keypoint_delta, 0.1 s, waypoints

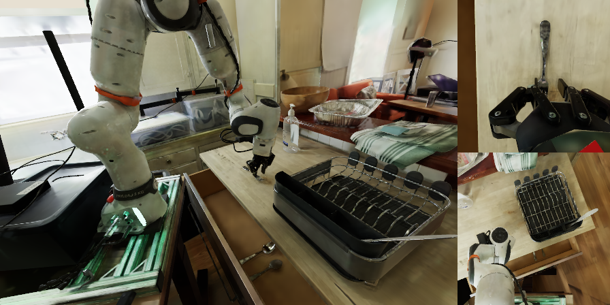R 87 472 729, -12 97 23, 89 0 46, 44. Camera 497, -5 44 90, 99 11 0

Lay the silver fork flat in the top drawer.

R463481557525508446532507451
